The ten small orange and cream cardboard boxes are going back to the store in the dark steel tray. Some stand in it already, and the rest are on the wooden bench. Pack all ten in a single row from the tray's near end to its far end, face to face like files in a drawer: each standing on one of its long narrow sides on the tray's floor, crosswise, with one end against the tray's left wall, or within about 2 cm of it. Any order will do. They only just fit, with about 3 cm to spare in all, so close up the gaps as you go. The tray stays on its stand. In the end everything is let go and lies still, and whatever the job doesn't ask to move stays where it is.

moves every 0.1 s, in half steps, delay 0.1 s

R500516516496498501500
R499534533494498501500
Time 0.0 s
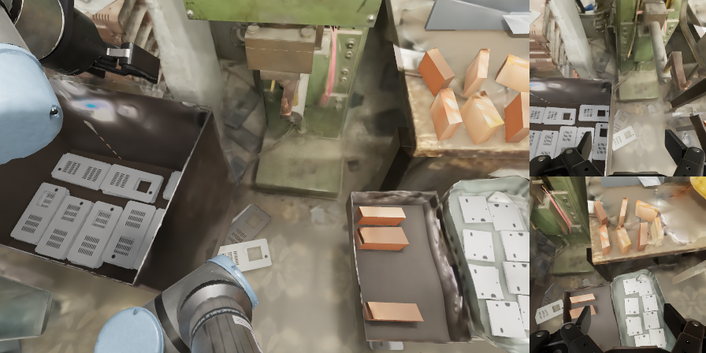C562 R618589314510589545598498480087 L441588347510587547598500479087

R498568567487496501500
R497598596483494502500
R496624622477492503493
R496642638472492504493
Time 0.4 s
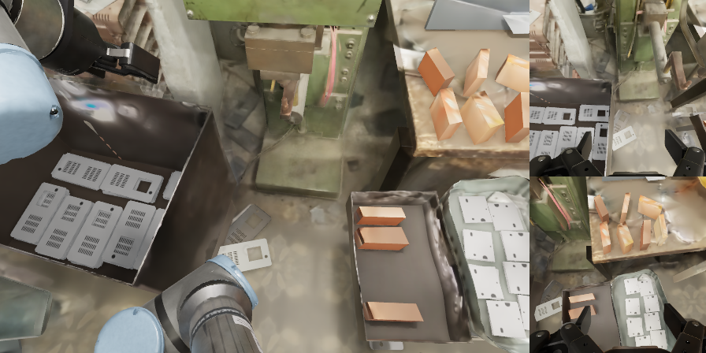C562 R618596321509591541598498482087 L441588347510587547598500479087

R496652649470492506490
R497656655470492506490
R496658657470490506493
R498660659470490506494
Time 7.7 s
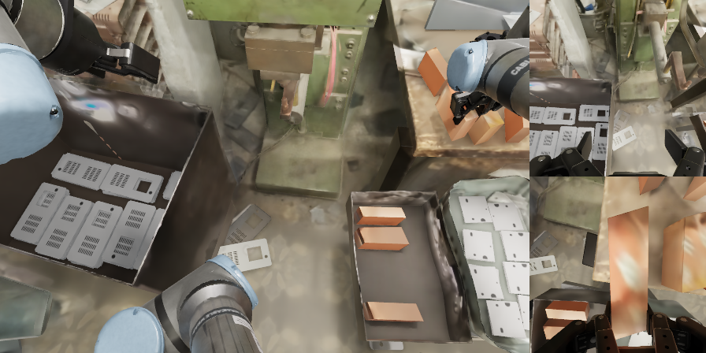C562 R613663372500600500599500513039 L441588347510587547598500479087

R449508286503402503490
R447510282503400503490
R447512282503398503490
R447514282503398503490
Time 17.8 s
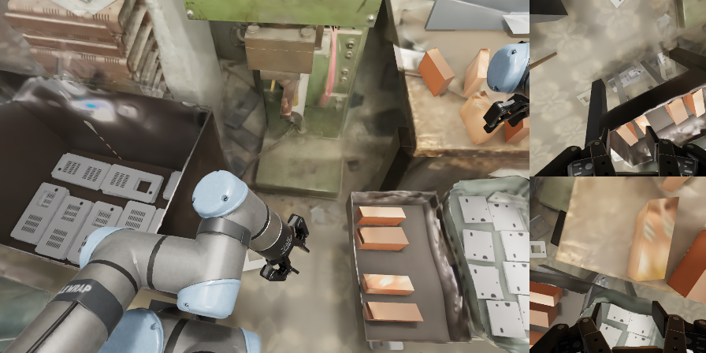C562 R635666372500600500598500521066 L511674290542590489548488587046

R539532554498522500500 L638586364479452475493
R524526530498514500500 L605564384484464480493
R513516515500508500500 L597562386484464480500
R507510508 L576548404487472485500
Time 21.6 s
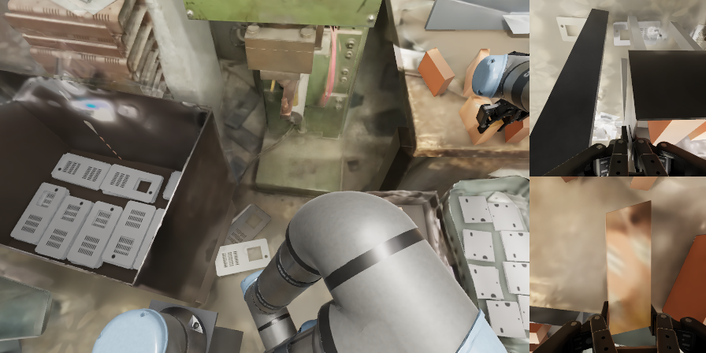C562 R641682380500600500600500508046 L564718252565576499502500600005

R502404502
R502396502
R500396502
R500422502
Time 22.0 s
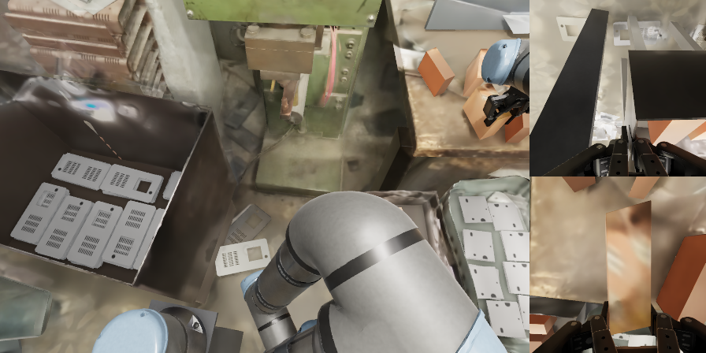C562 R641673380500600499600500508046 L564718252565576499502500600005

R500448502
R500470502
R500484502
R502492502
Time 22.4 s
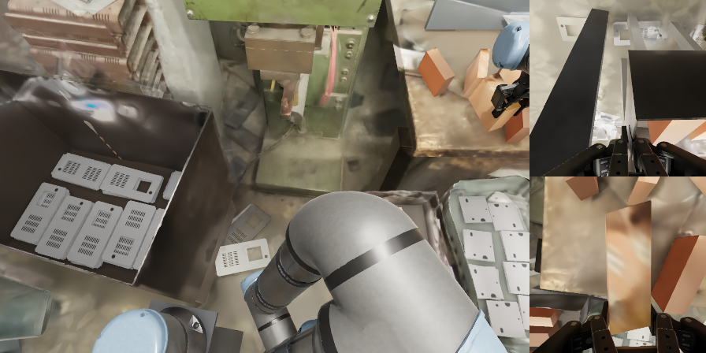C562 R641665380500600500600500508046 L564718252565576499502500600005

hold
hold
R500506500
R500506498
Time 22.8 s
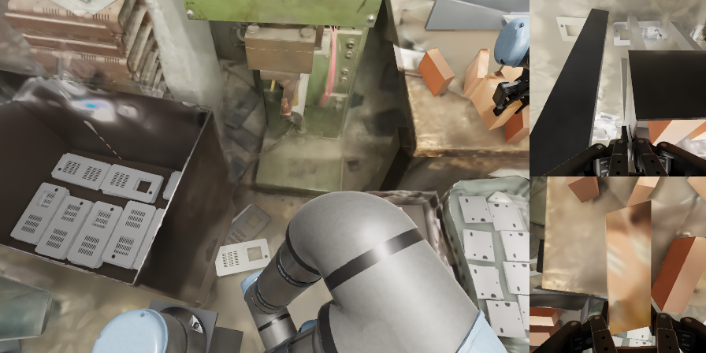C562 R641664381500600500600500508046 L564718252565576499502500600005

R500506498
R500506498
R500506498
hold
hold
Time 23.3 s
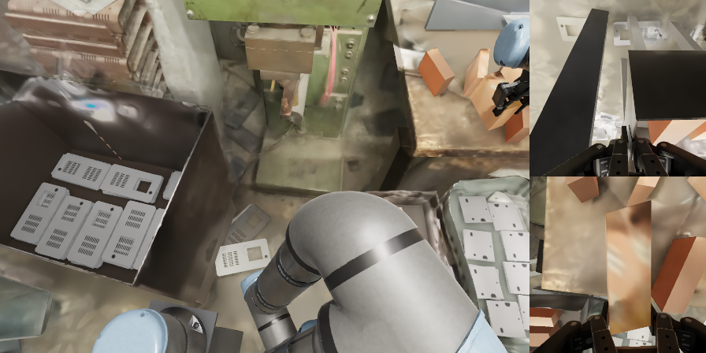C562 R641664380500600500600500508046 L564718252565576499502500600005

hold
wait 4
R489494483500494500490
R479490465500488500490
R457486427500472500490
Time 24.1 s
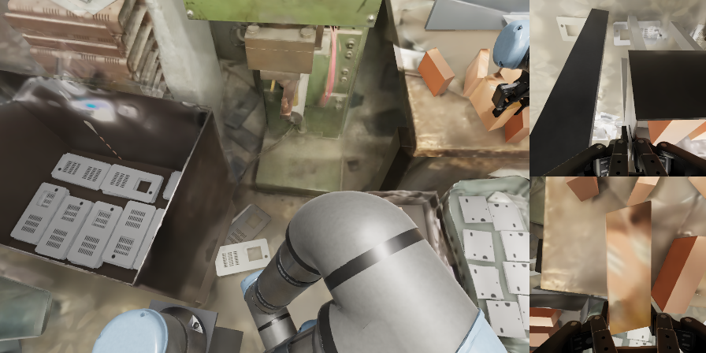C562 R641665380500600500600500508046 L564718252565576499502500600005

R437482396502458500490
R423488366504438501490
R413494348503424503490
R407502336503412503490
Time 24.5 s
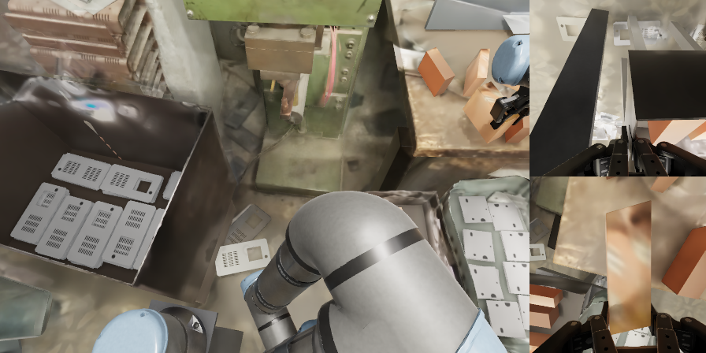C562 R635664369500600500597500524046 L564718252565576499502500600005

R406506332503406503490
R404510330503402503490
R406512330503402503490
R407516328503400503490
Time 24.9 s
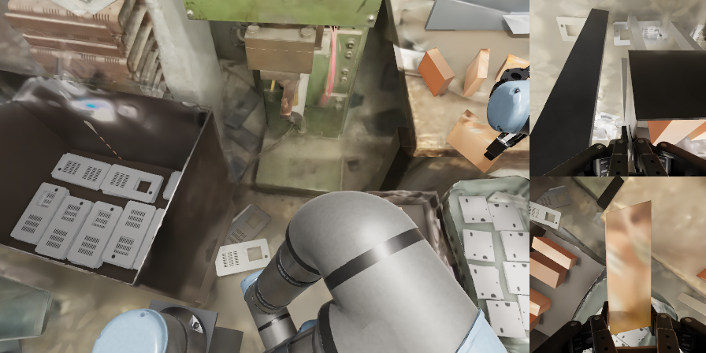C562 R624664349499600501581500558046 L564718252565576499502500600005

R407518328503400503490
R407534334503404503490
R408548339503406503490
R415576356503416503490
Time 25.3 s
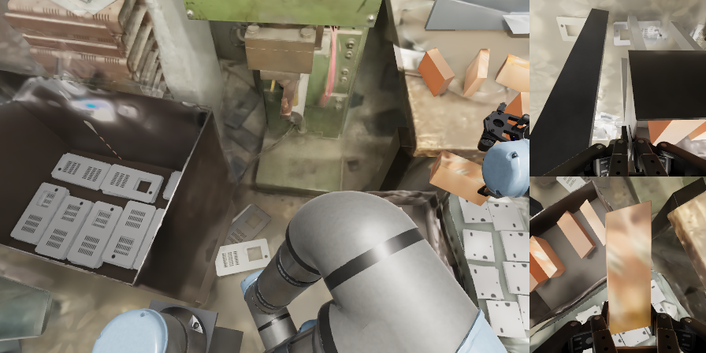C562 R612666328498600501551500586046 L564718252565576499502500600005

R421600374503426503490
R432620399502440502490
R442634418502452502490
R449642432502462502490
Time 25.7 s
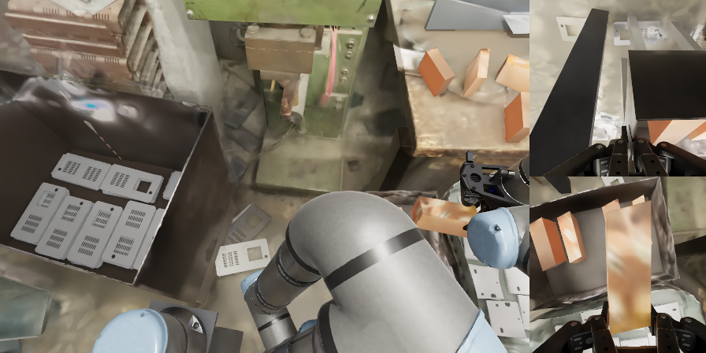C562 R603678313496600501521500598046 L564718252565576499502500600005

R454646441502468502490
R462630451502474500490
R466614458502478500490
R476578470500484500490
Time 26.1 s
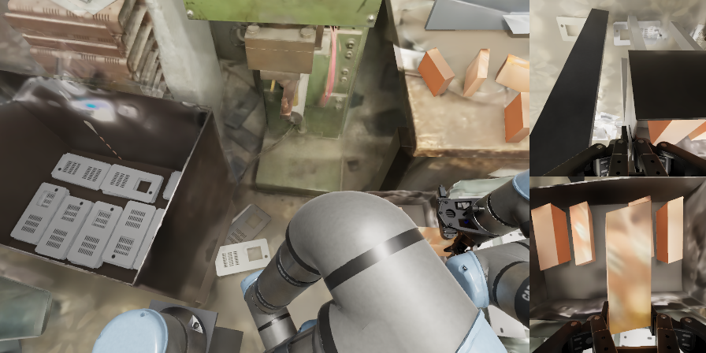C562 R597695306495600501507499600046 L564718252565576499502500600005

R486550481500490500490
R492526490500494500490
R495512495
R498506498
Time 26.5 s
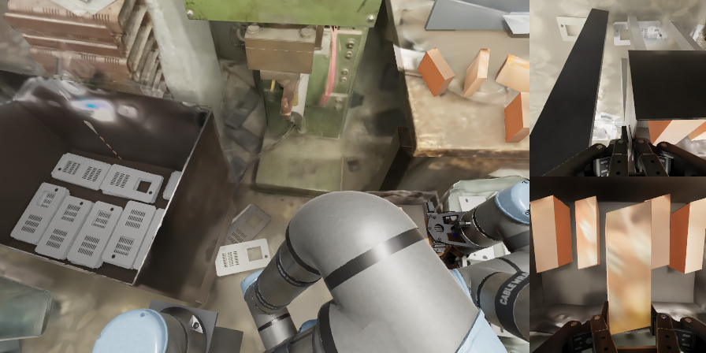C562 R595702303495600501502499600046 L564718252565576499502500600005

hold
hold
hold
hold
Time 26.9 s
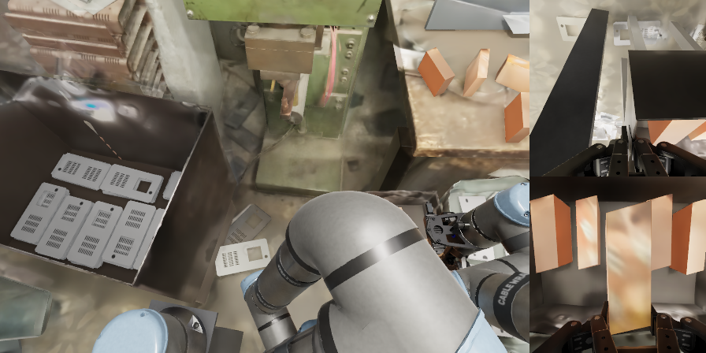C562 R595703303495600501502499600046 L564718252565576499502500600005

hold
R491518496
R481536492500504500490
R479568491
R479594493
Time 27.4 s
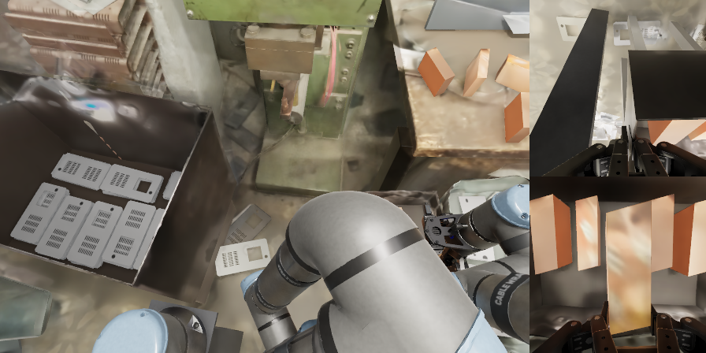C562 R594705303495600501502499600046 L564718252565576499502500600005

R485612495
R488622497
R492616498
R495608497
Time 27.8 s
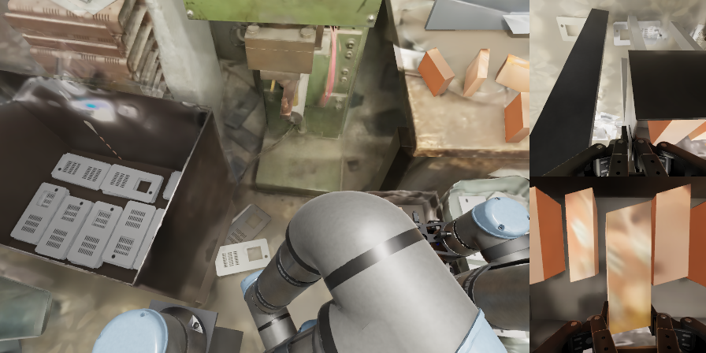C562 R592717302495600501503499600046 L564718252565576499502500600005

R495580487
R497556477500498500490
R497532469
R500516463
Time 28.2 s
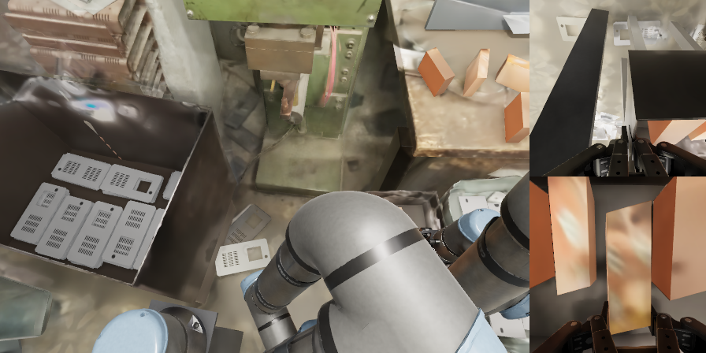C562 R591728301495600501503499600046 L564718252565576499502500600005

R499506467
R500500473
R499498477
R500496480
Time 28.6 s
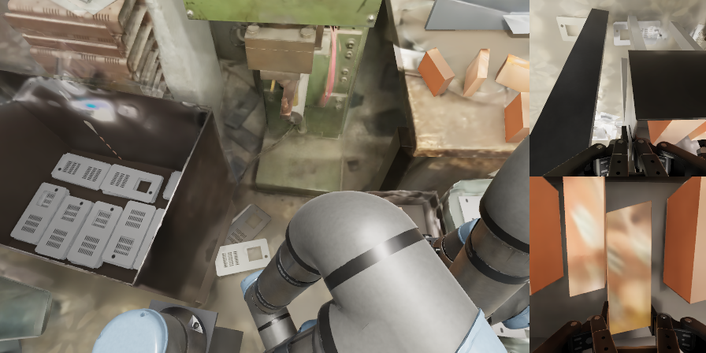C562 R591729297495600501502499600046 L564718252565576499502500600005

R500496480
R500496480
R499496475
R500496473
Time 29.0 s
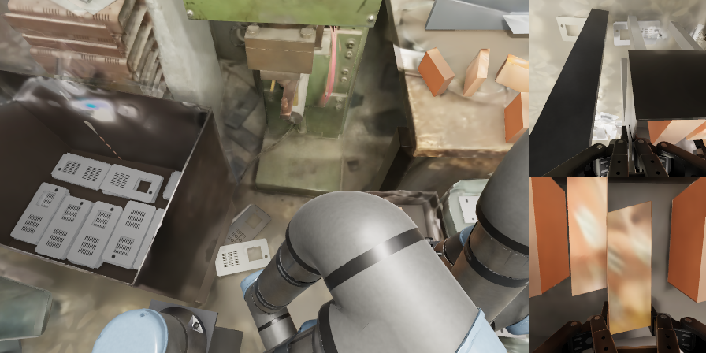C562 R591728295495600501502499600046 L564718252565576499502500600005

R500496471
R501496469
R499498467
R499498465
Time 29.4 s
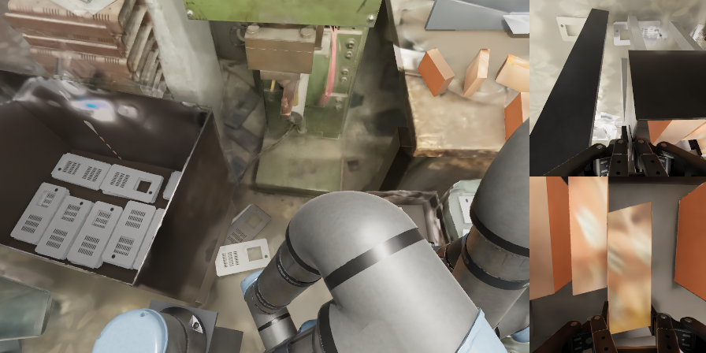C562 R591728292495600501502499600046 L564718252565576499502500600005

R499498465
R499496465
R500498473
R500498480
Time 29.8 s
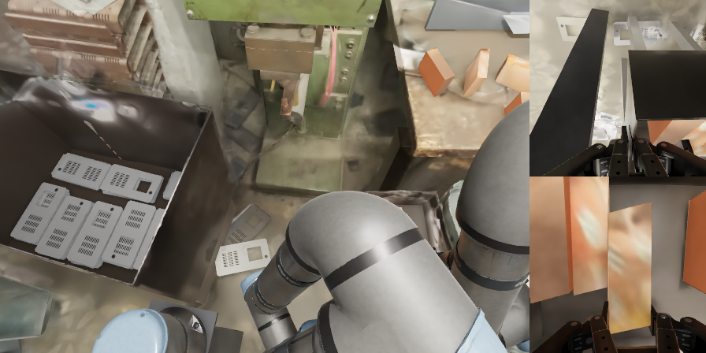C562 R591727288495600501502499600046 L564718252565576499502500600005

R500508492498504500490
R500518500498508500490
R502518502498510500517
R499516504500510500517
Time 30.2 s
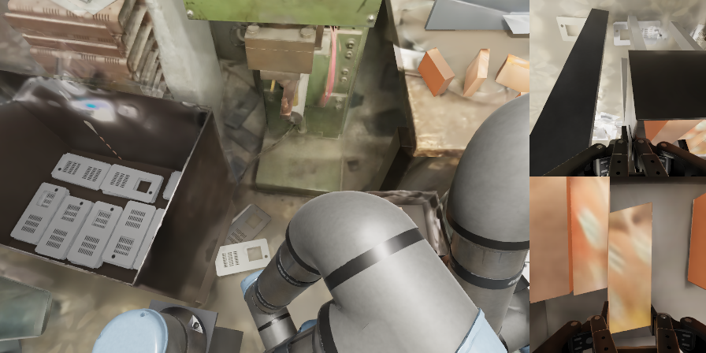C562 R591728286496600501503499600046 L564718252565576499502500600005

R518508504500508500517
R537502500500504500517
R558498498500502500515
R573496495
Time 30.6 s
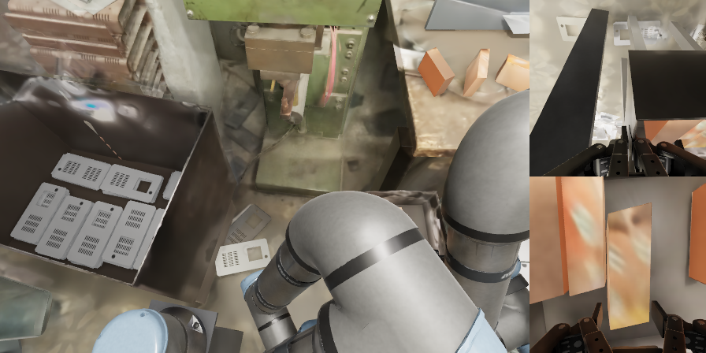C562 R593729287496600501506499600063 L564718252565576499502500600005

R562496497
R545496500
R529498500
R516498501
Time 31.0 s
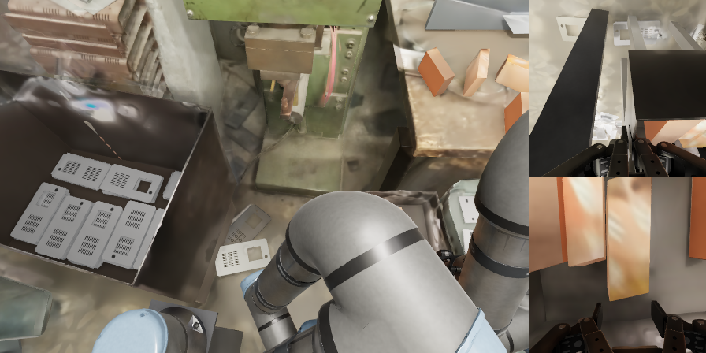C562 R600729286496600501506499600062 L564718252565576499502500600005

R507500504500498502485
R503500505500494500485
R497500503500482500460
R493500503502474500460
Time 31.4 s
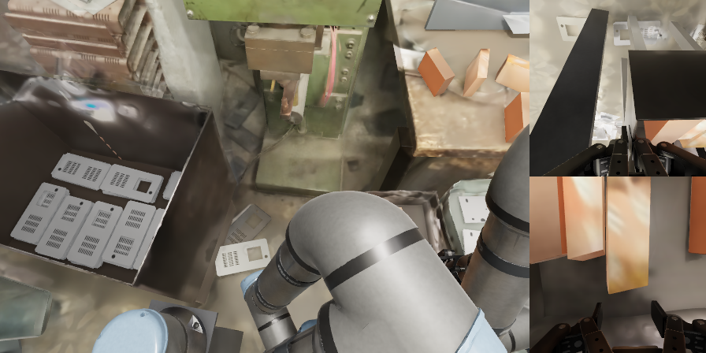C562 R601729286495600501505499600056 L564718252565576499502500600005

R487498503502464500460
R481496504502458500460
R477494503502466500466
R473494502500476500478
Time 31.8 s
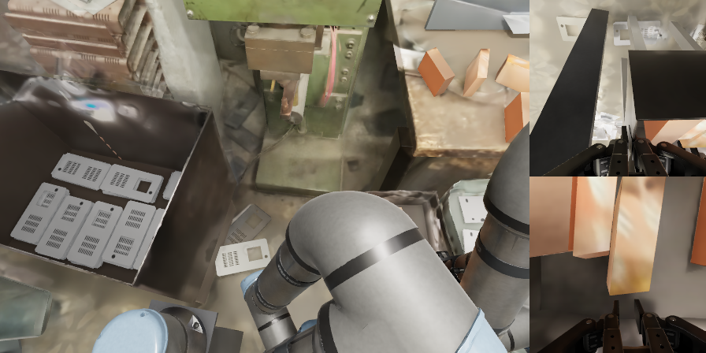C562 R600728287495600501492498600017 L564718252565576499502500600005

R471492502500486500488
R469492501500494500492
R469492501
R469494501
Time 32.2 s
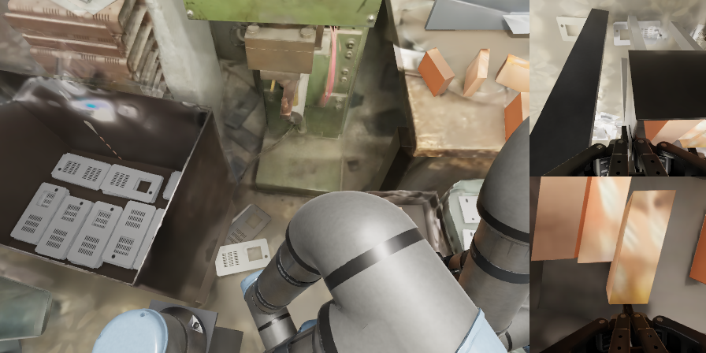C562 R597728287495600501484498599000 L564718252565576499502500600005

R467494501
R467494501
R467494503
R465494503
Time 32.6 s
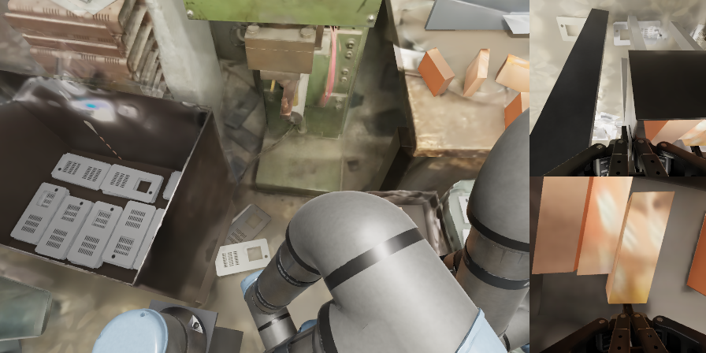C562 R593727287495600501484498599000 L564718252565576499502500600005

R465494503
R467494503
R467494501
R467494501
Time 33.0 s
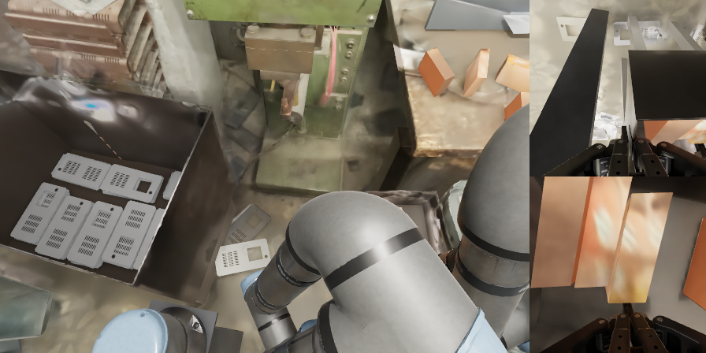C562 R589726288495600501484498599000 L564718252565576499502500600005

R475494501
R482496500
R490498500
R494498499
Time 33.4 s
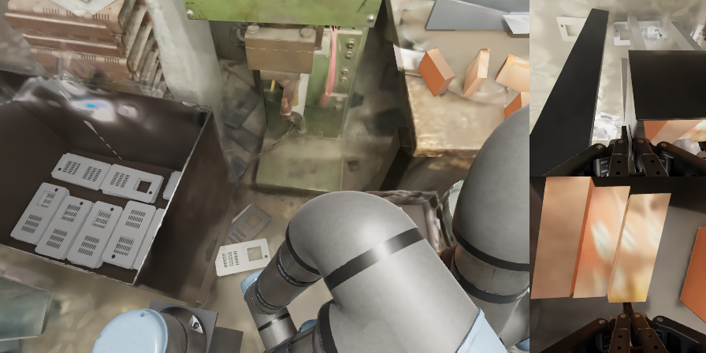C562 R586726288495600501484498599000 L564718252565576499502500600005

R496500499
hold
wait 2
R508480500
R518462500
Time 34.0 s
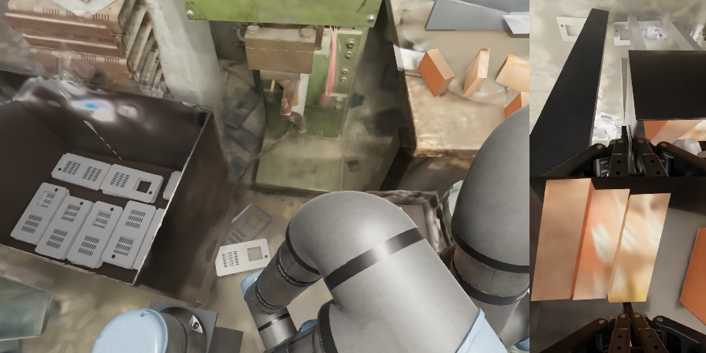C562 R586725288495600501484498599000 L564718252565576499502500600005

R521414505500496500500
R523374509500492500500
R517336514500488500500
R515310518500486500500
